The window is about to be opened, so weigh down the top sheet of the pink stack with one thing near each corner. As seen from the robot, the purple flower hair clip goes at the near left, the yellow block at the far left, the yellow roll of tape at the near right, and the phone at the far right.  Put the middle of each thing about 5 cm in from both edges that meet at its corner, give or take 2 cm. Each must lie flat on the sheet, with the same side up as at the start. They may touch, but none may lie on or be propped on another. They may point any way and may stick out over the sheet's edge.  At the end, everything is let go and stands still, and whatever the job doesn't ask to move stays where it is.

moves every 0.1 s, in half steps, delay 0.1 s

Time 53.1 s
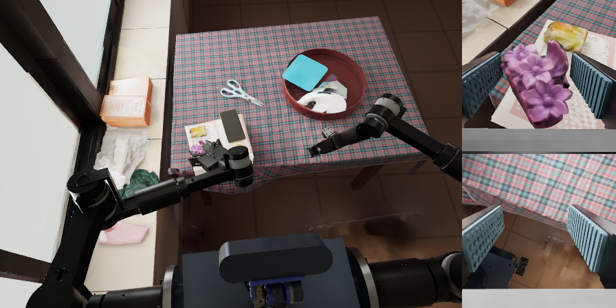C563 R569764388485594531590500543059 L462773394455564562581500559063

hold
L502510500
L502518500
L502522498
L502522500
L502522500
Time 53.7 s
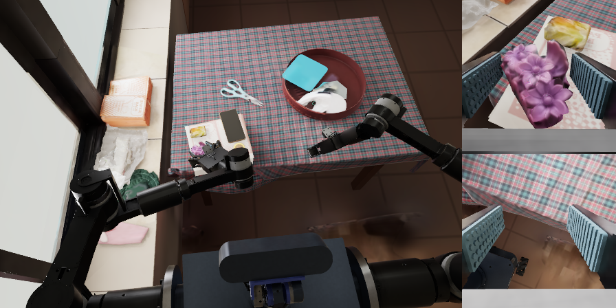C563 R569764388485594531590500543059 L462777394454564562581501559063

L500522498
L500522500
L500522500
L500512498
L500506500
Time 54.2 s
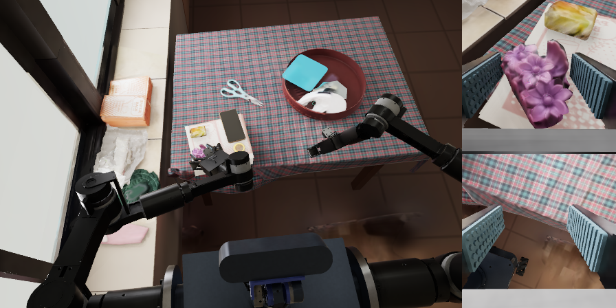C563 R569764388485594531590500543059 L462782394454564562581501559063

L500508500
L500506500500500500514
L502502500500500500514
L500500500500500500512
L500500500500500500505
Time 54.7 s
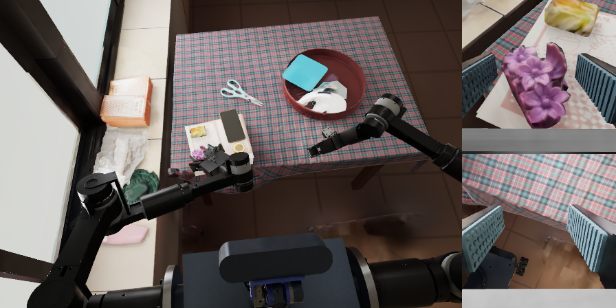C563 R569764388485594531590500543059 L462783394454564562581501559075

hold
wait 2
L500488500
L500476500
L500470500
L498472500
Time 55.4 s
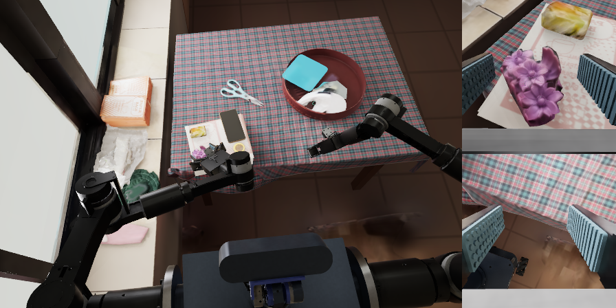C563 R569764388485594531590500543059 L463780394455564562581500559075

L498472500
L498472500
L500482502
L500494502
hold
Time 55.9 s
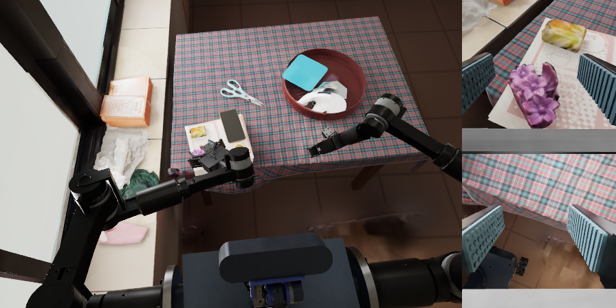C563 R569764388485594531590500543059 L463774394455564562581500559075

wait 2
L496500500
L482500500500504500500
L466500498502506500500
L450500497502508502500
L441498492502510502500
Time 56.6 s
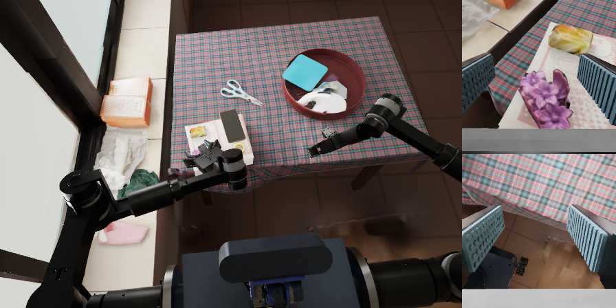C563 R569764388485594531590500543059 L457773393457563565583500555075

L433494485504510502500
L434490477504510502500
L439488471504510502500
L443484468504510502500
L455484469504508502500
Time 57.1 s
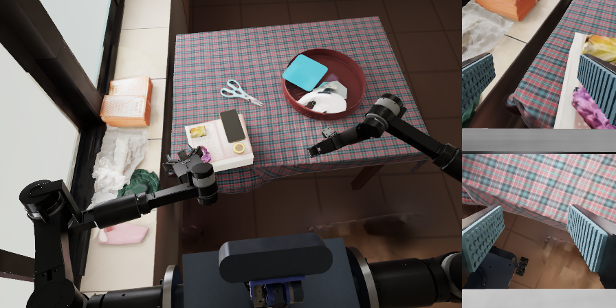C563 R569764388485594531590500543059 L441770387463560571589500546075

L467488474504506500500
L482494484
L491498493
L496500500
hold
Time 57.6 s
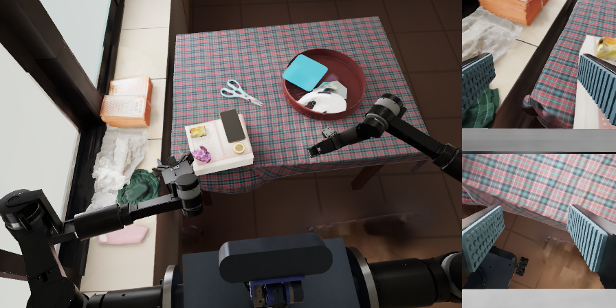C563 R569764388485594531590500543059 L437769383465559573590500544075

hold
hold
hold
hold
hold
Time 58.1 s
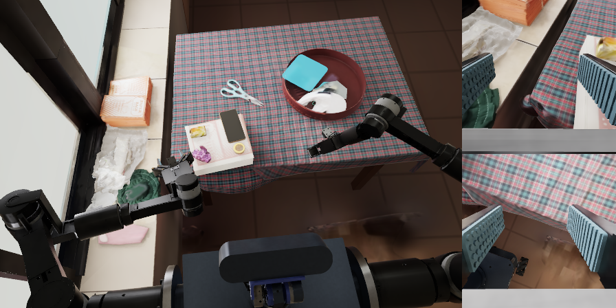C563 R569764388485594531590500543059 L437769383465559573590500544075

hold
hold
hold
hold
hold
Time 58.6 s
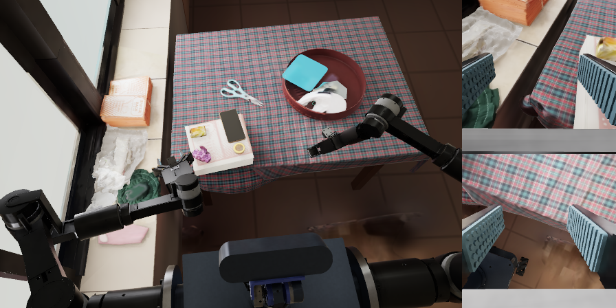C563 R569764388485594531590500543059 L437769383465559573590500544075

hold
hold
hold
hold
hold
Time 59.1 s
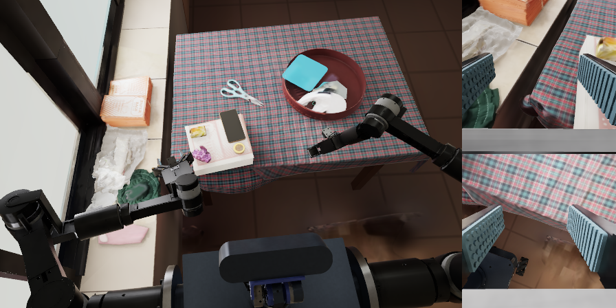C563 R569764388485594531590500543059 L437769383465559573590500544075

done
